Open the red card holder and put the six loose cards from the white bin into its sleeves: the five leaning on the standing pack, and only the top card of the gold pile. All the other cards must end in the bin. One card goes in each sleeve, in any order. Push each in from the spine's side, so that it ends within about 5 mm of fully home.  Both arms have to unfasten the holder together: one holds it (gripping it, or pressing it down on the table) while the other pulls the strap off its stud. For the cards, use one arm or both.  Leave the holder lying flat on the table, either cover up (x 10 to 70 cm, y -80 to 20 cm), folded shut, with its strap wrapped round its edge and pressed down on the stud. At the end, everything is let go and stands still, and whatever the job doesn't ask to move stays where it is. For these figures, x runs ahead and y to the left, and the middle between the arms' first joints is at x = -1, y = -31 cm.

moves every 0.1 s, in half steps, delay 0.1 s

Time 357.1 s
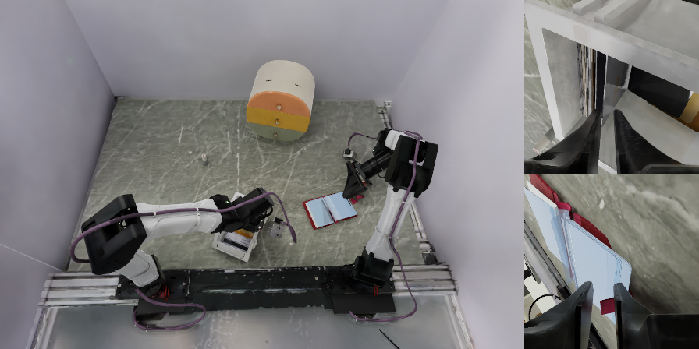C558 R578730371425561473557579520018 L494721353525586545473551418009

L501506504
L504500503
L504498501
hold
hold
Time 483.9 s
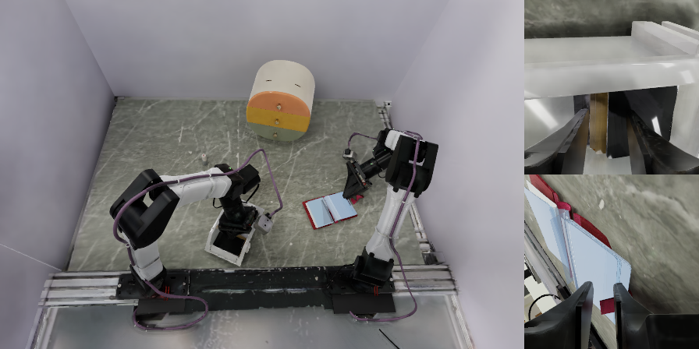C558 R578730371425561473557580520018 L487730333526589463465474410027

L515502506501500492500
L515502506501500492500
L515502506501500492500
L515502506501500492500
L515502506501500492500
L515502506501500492500
L515502506501500492500
L515502506501500492500
L515498506501500492500
L515496506501500492500
L515492506501500492500
L515488506501500492500
L515482506501500492500
L515474506501500492500
L509474493497500493492
L505476480495498495492
L500476472493498495488
L497476461491498495492
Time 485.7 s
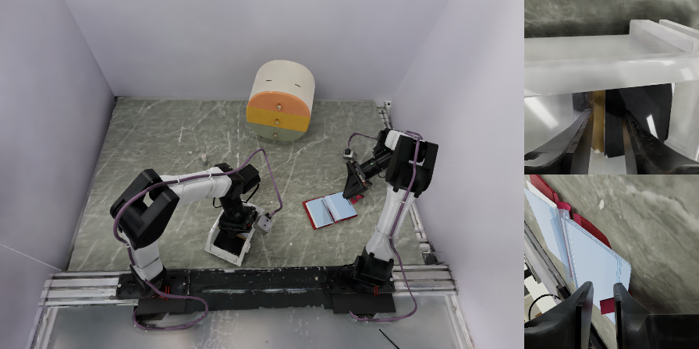C558 R578730371425561473557580520018 L487729333526589463464473411018

L497478461491498495494
L496478457490498497494
L496478457488496496495
L495478453488496496500
L496478455488496496500
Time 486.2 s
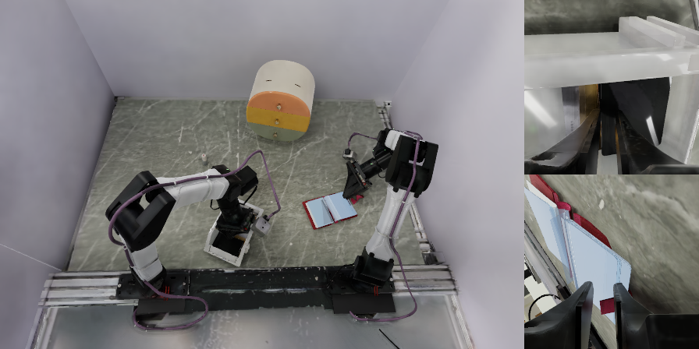C558 R578730371425561473557580520018 L485729330525589462464473411009

L498478455486496496491
L498478455486496498492
L497480451484496498495
L497480449484496498500
L497480449484496498500
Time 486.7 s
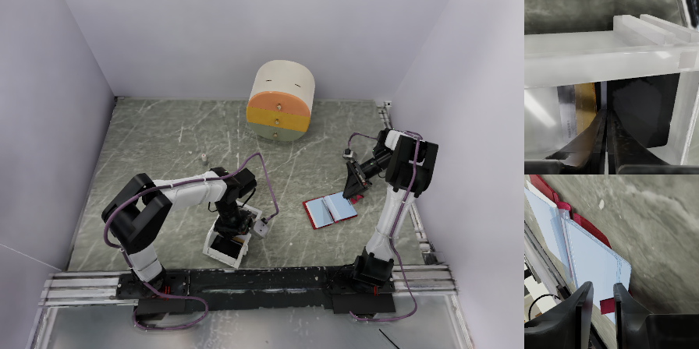C558 R578730371425561473557580520018 L483729328525589462463472411000

L499480453484494498500
L500480456484494498500
L502480460484494498500
L502480460484494498500
L502480460484494498500
L502480460484494498500
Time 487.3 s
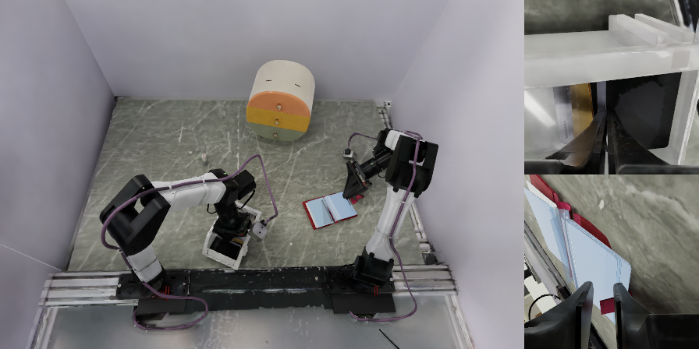C558 R578730371425561473557580520018 L483728327524589461463472411000

L503480462484494496500
L510482475489496494500
L514484490493496493500
L516488500499498492500
L515490508503500490500
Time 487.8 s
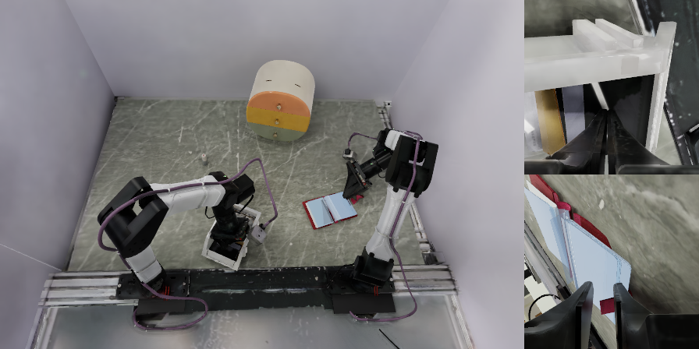C558 R578730371425561473557580520018 L481727320523586454466463414000

L514492512505500493500
L512496514507500493500
L510500514507500495500
L508500513507500497500
L506500511
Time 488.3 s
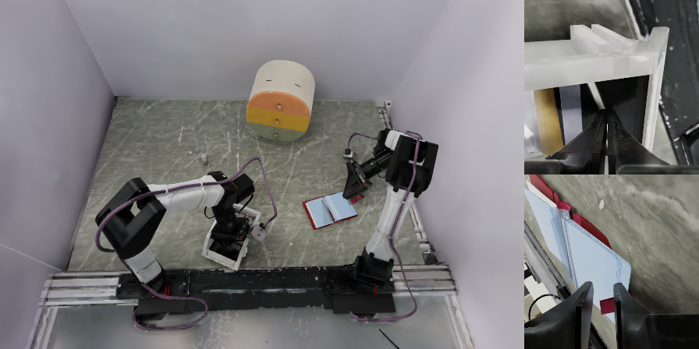C558 R578730371425561473557580520018 L482726320525585454466464413000

L505500511
L505500509
L503498508
L501500506
L499500504
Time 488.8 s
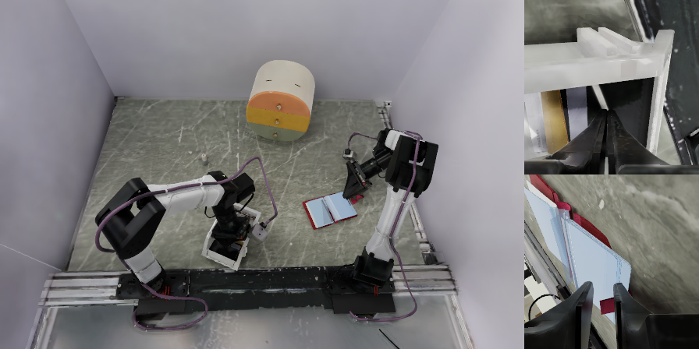C558 R578730371425561473557580520018 L483726321527586456465465413000

hold
hold
hold
L501500518508500499514
L507500533515500494507
L514498546522500491507
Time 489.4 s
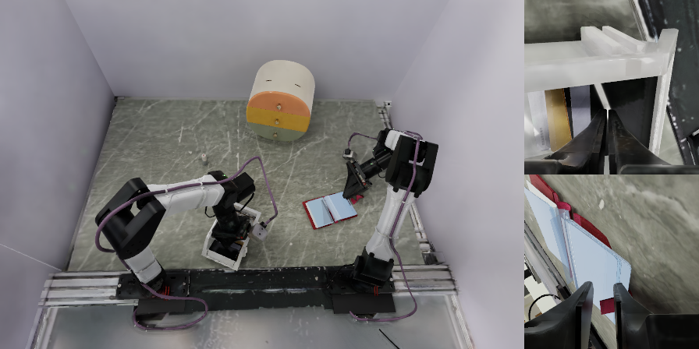C558 R578730371425561473557580520018 L483726322526586457465467412005

L515498551526502490500
L512498544522500491500
L510504542520502491500
L511508538517502492500
L509510536517502492500
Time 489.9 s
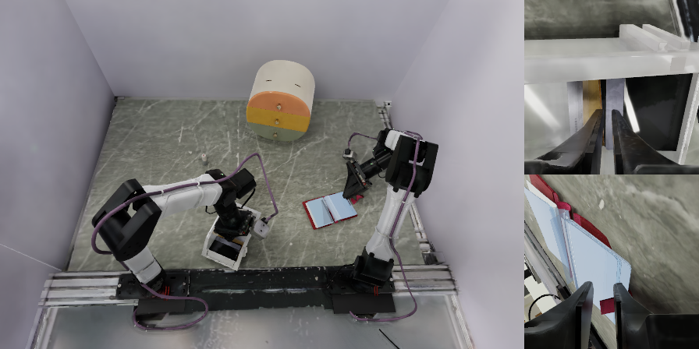C558 R578730371425561473557580520018 L486726329530590468464479409006

L506510527513502494500
L503512523513502496500
L499516520511502495500
L499520518511502495500
L498522516511502495500
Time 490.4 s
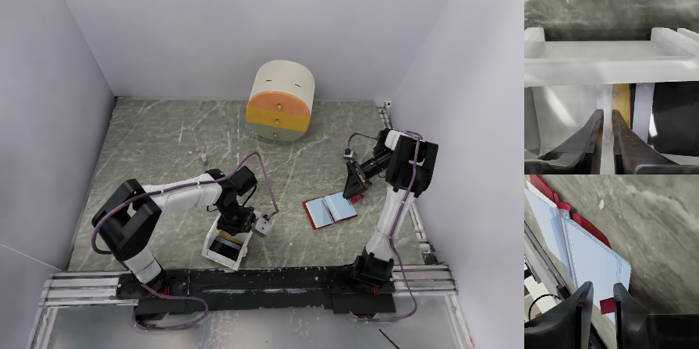C558 R578730371425561473557580520018 L488727333533591474464486408006

L494522511508502497500
L493518507506502499500
L491514505
L490512501
L488512498
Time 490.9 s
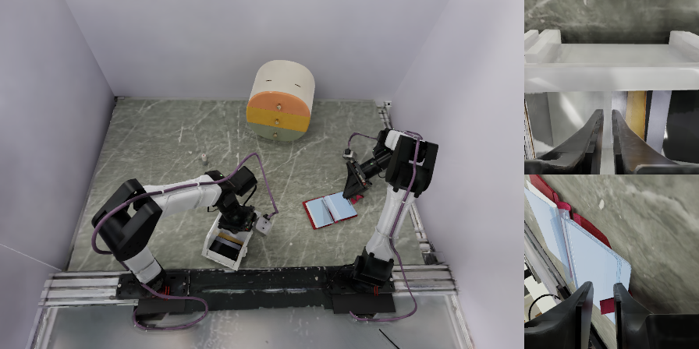C558 R578730371425561473557580520018 L489728335535591478464491407006

L488512498
L488510496
L494506499
hold
hold
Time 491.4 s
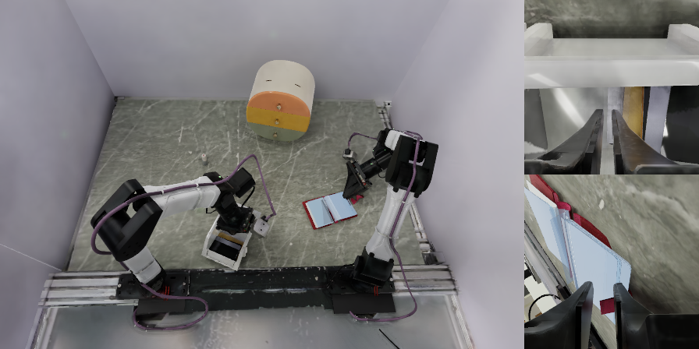C558 R578730371425561473557580520018 L487729335534591477463491408006

hold
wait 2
L496504497500500500508
L492508497500500500508
L492510497500500500506
L496510499
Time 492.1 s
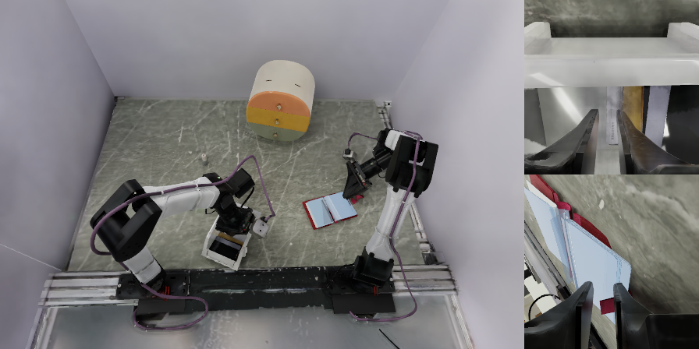C558 R578730371425561473557580520018 L486730334534591477463491408013

L502510500
L502510500
L502510502
L503508505
L503508505
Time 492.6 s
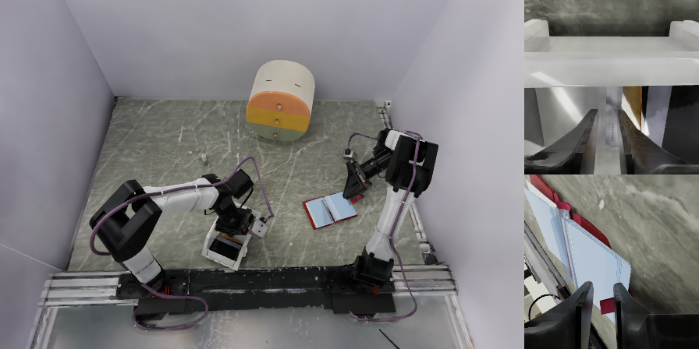C558 R578730371425561473557580520018 L487731335535591478463492407013

L501508506
L503508507
L505508509
L507508509
L506508511
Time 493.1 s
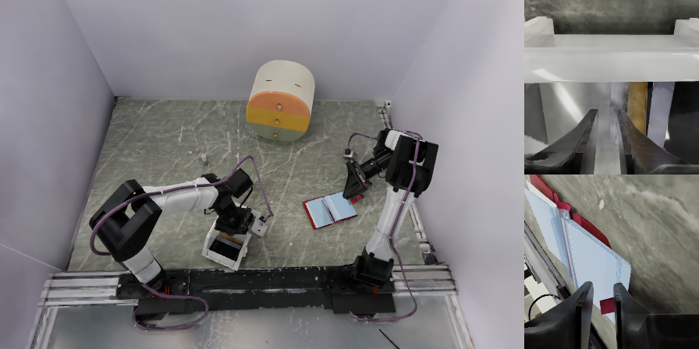C558 R578730371425561473557580520018 L487731335535591479463493407013

L508506513
L510504516
L512502516
L512502516
L510504512
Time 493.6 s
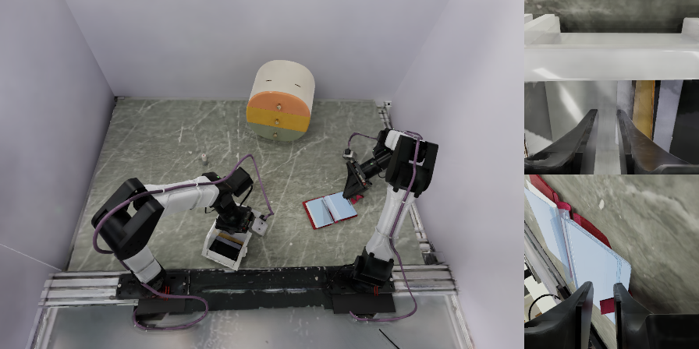C558 R578730371425561473557580520018 L487731337535591479463493407013

L509504507
L507504505
L507504505
L507504505
L506504503
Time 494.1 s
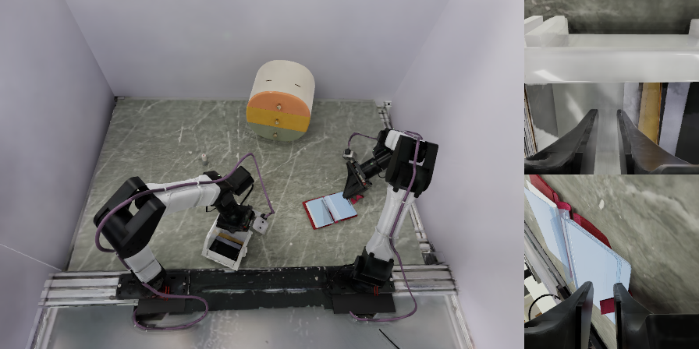C558 R578730371425561473557580520018 L488731338535591479463493407013

hold
L499500496
L499500496
hold
hold
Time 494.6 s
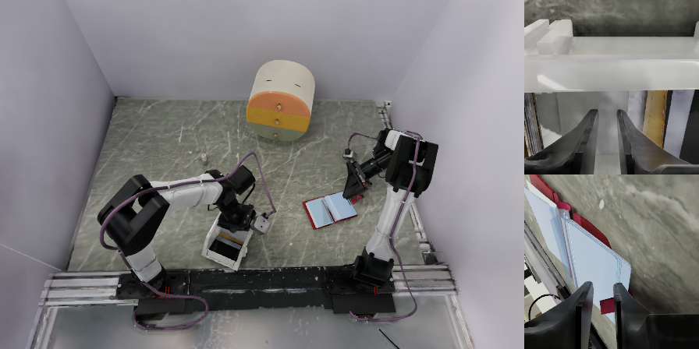C558 R578730371425561473557580520018 L488732338535591478463492407013

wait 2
L506490503512500498500
L509482507525500494500
L512474512538500491495
L514468514546498486495
L516472518549496485500
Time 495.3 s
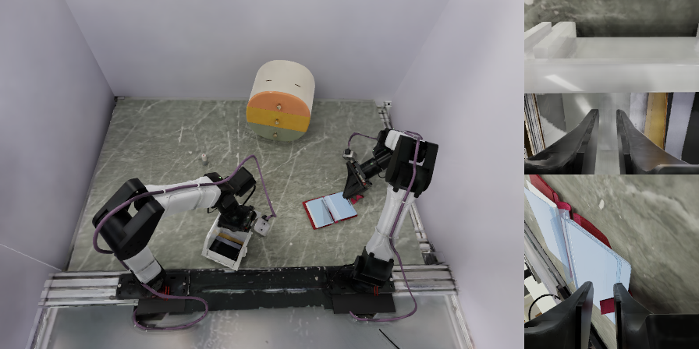C558 R578730371425561473557580520018 L489729338536592487460503408008

L515480524549492483500
L516488527549492481500
L518488529551490479500
L519486533541492482500
L521484535529490484500
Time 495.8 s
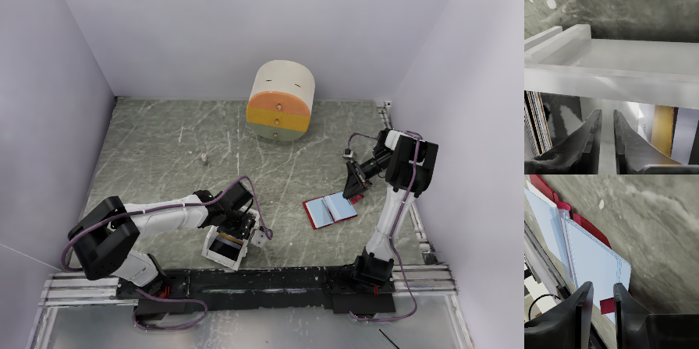C558 R578730371425561473557580520018 L490729339542591507460526412008

L519484537518490486500
L514488530512492490500
L510492528509492491500
L510494528507492493500
L512494528507494493500
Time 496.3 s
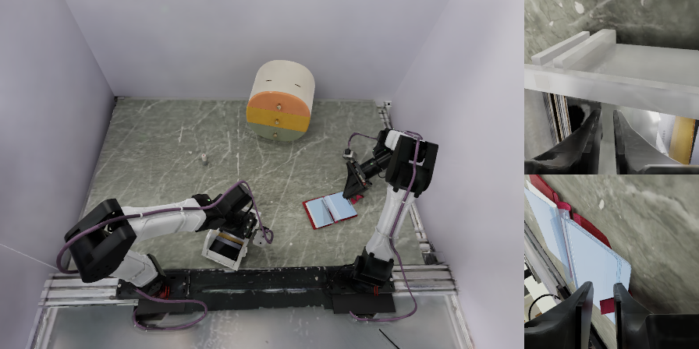C558 R578730371425561473557580520018 L492728343545588514462533414008

L514492530507494493500
L518488533509494493500
L519484533509496491500
L519486533509496491500
L518486533509496491500
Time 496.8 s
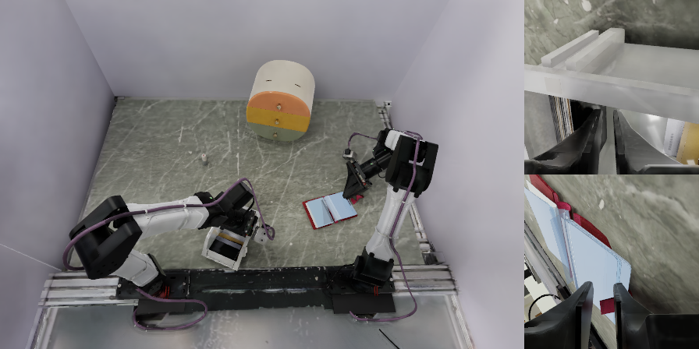C558 R578730371425561473557580520018 L492728344544589514463532413008

L519486535509498491500
L521484535509498491500
L518484527509498491500
L516484516509498491500
L511484508509500491500
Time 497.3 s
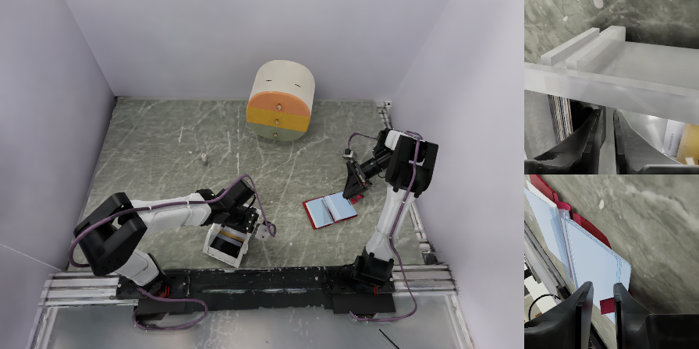C558 R578730371425561473557580520018 L493729346543589515463532413008

L510484503509500491500
L510484503509498491500
L509484505509498491500
L507486505509498491500
L507486505509498491500
L507486507509498491500
L507486507509498491500
L507486507507498491500
L507490507505498495500
L505496507
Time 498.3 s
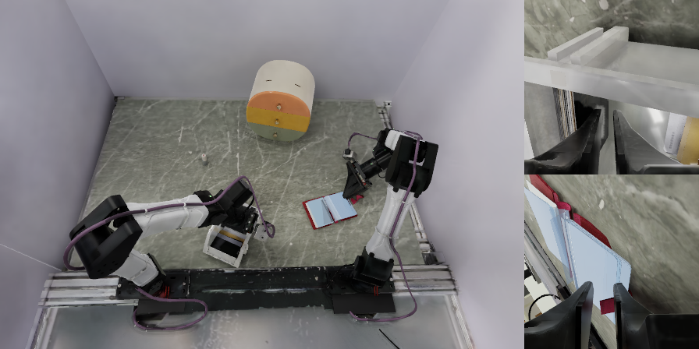C558 R578730371425561473557580520018 L493727347546587517464536414008

L503498505
hold
hold
hold
hold
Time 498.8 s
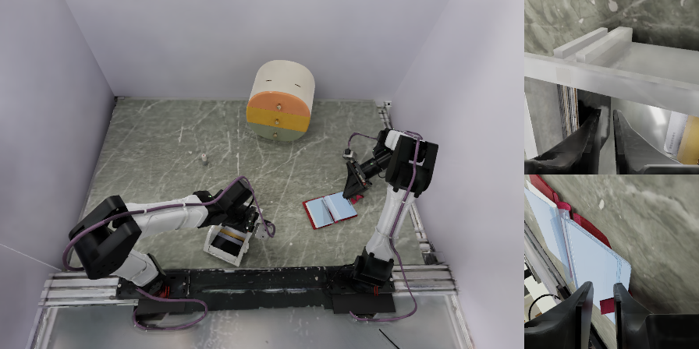C558 R578730371425561473557580520018 L494727347547586518465537414008

L496500487485502504507
L490498474471504508507
L485498462456504510518
L483498449448502513514
L473512434443494516529
L469516421441488518521
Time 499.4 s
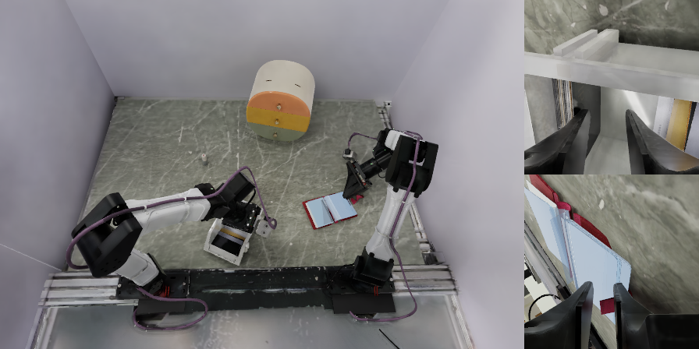C558 R578730371425561473557580520018 L494725345545589507464526410030

L474516430449488517516
L484512443460492512500
L496508459471496508500
L503504468479498505500
L506502473481500505500
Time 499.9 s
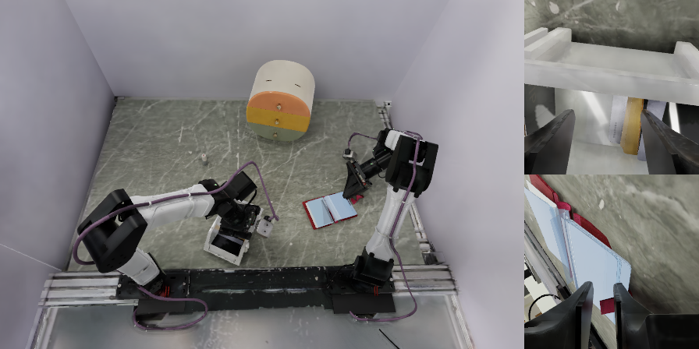C558 R578730371425561473557580520018 L491726338540591494469507405048

L510502475483500504500
L509502477485502504500
L509502477485502504500
L511502477487502504500
L513502480487502504500
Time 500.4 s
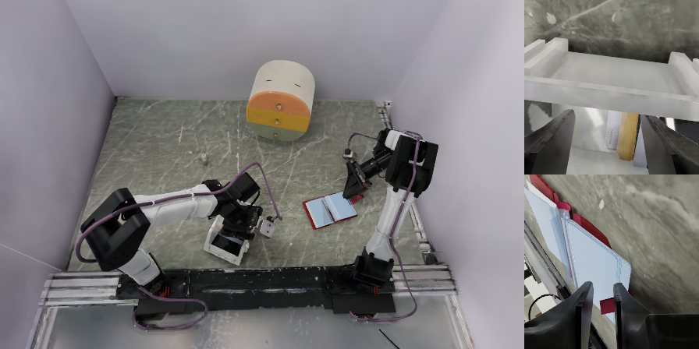C558 R578730371425561473557580520018 L494726337540591493469506405048

L511502481487500504500
L510502483487500504500
L498502488489500505500
L487502490489502505500
L485504490489502505500
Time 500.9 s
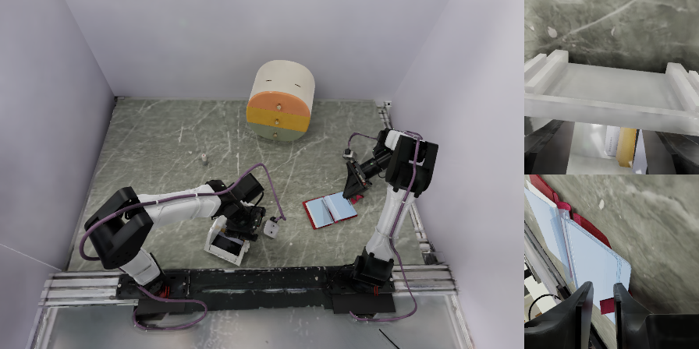C558 R578730371425561473557580520018 L495726336540591492470505405048

L481504491487502504500
L475506492487502504500
L477506491487502504500
L479508489483504506490
L480510485479506507490
L480512485477506509485
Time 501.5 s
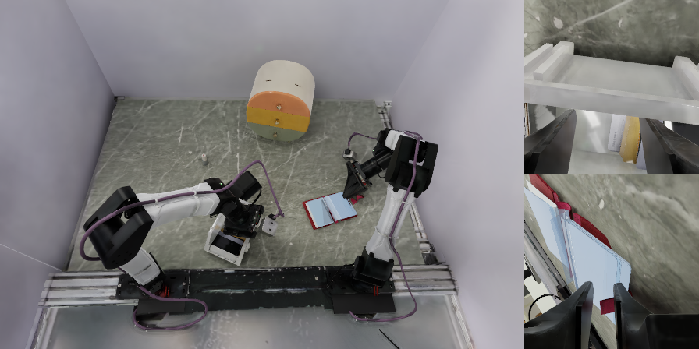C558 R578730371425561473557580520018 L494726337540591492471504404043

L483512490477506509492
L488510488477506507487
L488508488475506506491
L488506486477506505494
L490502484481506503500
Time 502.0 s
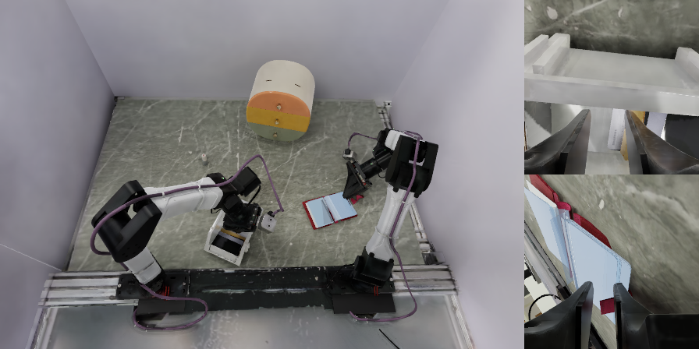C558 R578730371425561473557580520018 L492728339537592486471496404024

L491500480484506502500
L493500481486506502500
L492500483486506502500
L492500483486504502500
L492500485488504502500
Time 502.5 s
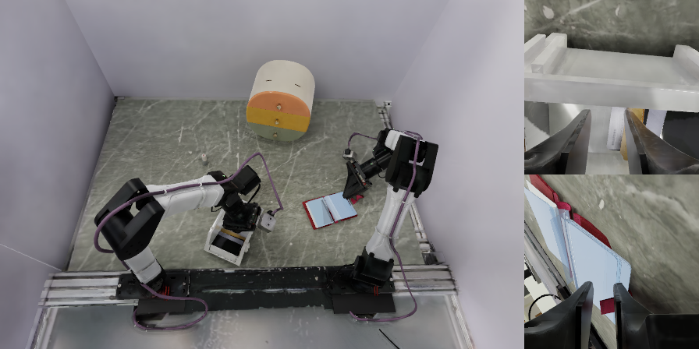C558 R578730371425561473557580520018 L492728338536591482470494405024

L494502487492502503500
L495500491493502503500
L499500496
hold
hold
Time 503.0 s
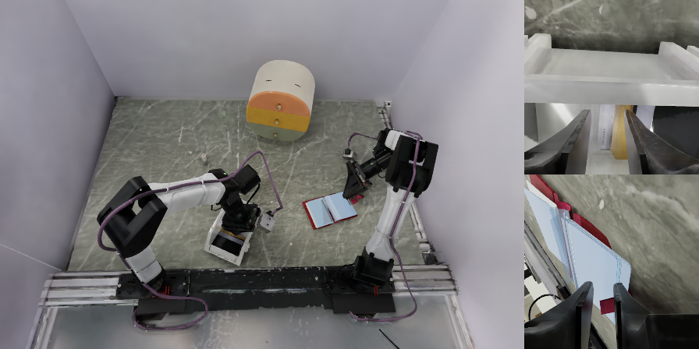C558 R578730371425561473557580520018 L491728336535591477469489406024

hold
hold
L493502503500504500500
L489504505500508500500
L483506506500512500500
L481508505498516502500
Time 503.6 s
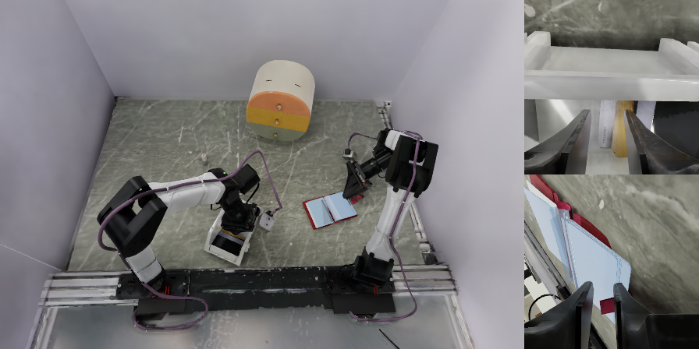C558 R578730371425561473557580520018 L490728337535591477467489406024

L486508502498514502500
L492508499498510502500
L496508497
L500508498
L500510498
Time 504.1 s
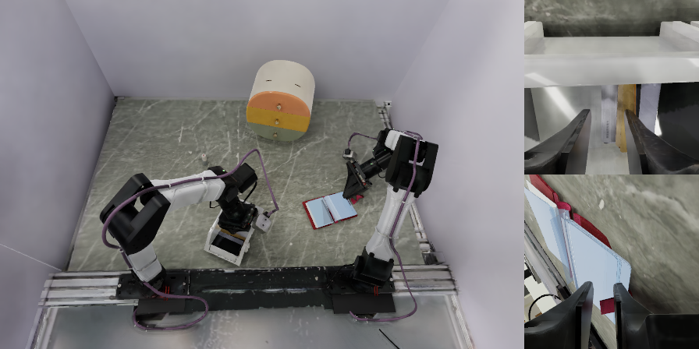C558 R578730371425561473557580520018 L488729337532591474462488408024

L500512498
L500510498
L500508498
L500508498
L500508498
L500506498
L500506498
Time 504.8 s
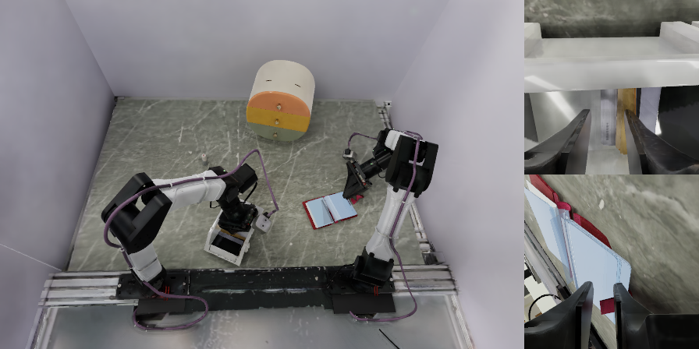C558 R578730371425561473557580520018 L488730337532591474462487409024

L498508498
L497508495
L497506495
L497504495
L497504495
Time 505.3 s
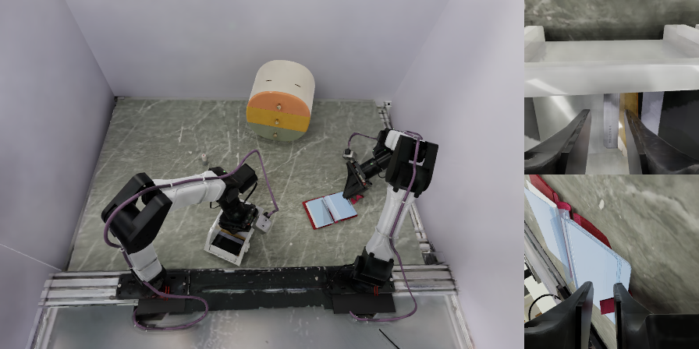C558 R578730371425561473557580520018 L489731337533591474461488409024

L497504495
L497504495
L497504495
L496502497
L494502497
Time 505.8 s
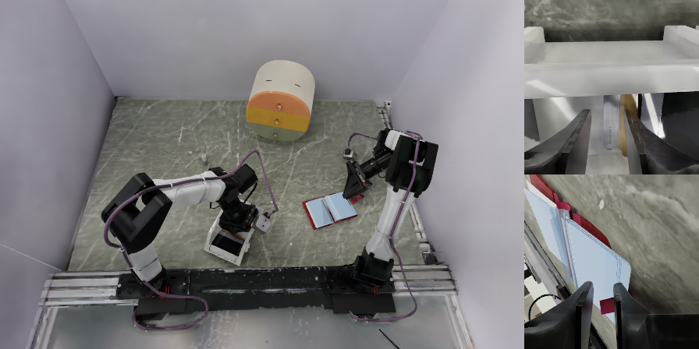C558 R578730371425561473557580520018 L489731337533591474461488409024

L494502497
L494502497
L496500497
L496500497
L496500497
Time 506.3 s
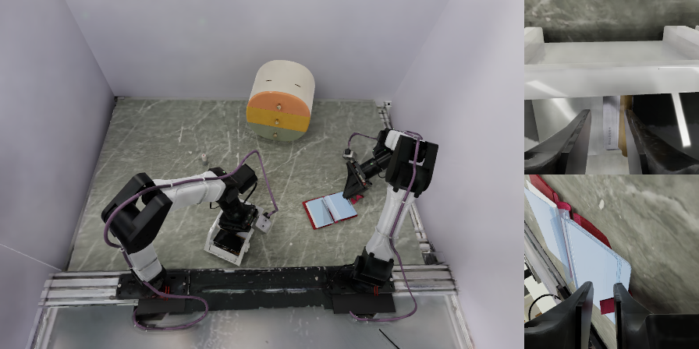C558 R578730371425561473557580520018 L489731337533591474461488409024

L496500497
L496502501
L497502504
L499502506
L501502508
L503502510
L504502513
L504502513
L502502512
L503500510
L503500510
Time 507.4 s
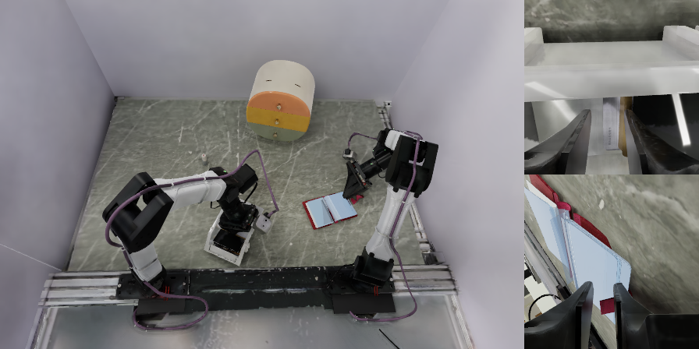C558 R578730371425561473557580520018 L489731337533591473461487409024

L503500510
L502502512
L502500512
L502500512
L503500510
L502500512
L502502512
L502500512
L502500512
L504500513
L504500515
L506500517
L505500519
L505500519
L505500521
L505500521
L507498521
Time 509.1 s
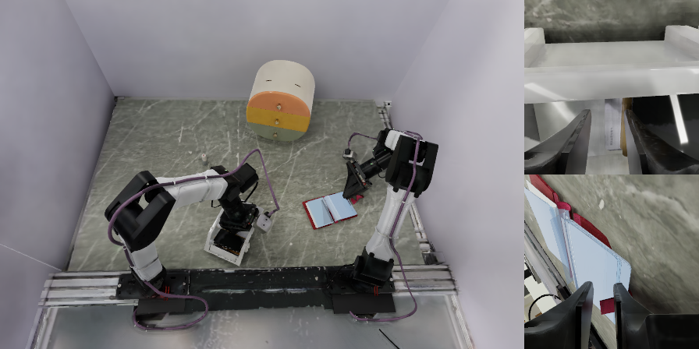C558 R578730371425561473557580520018 L489731338532591472461486409024

L505498521
L505498519
L505498519
L505498519
L505496519
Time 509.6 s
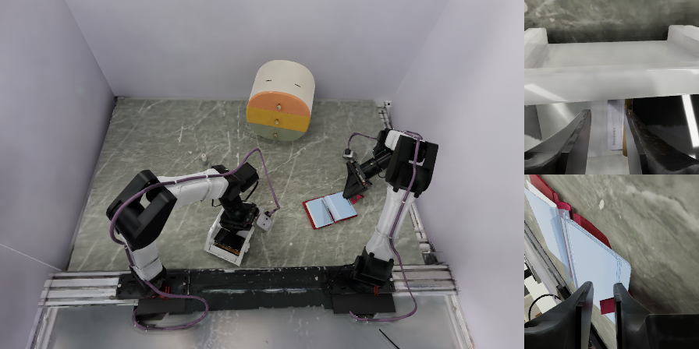C558 R578730371425561473557580520018 L489731338532591472461486409024

L504496517
L504494513
L505494511
L505494511
L505494509
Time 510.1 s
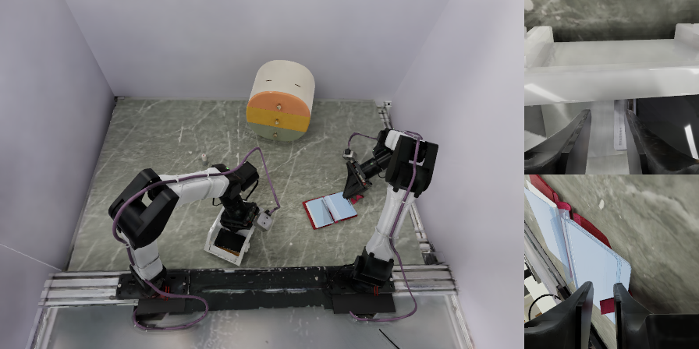C558 R578730371425561473557580520018 L489732339532591472461486409024

L505494507
L505494505
L506494503
L506494501
L506494501
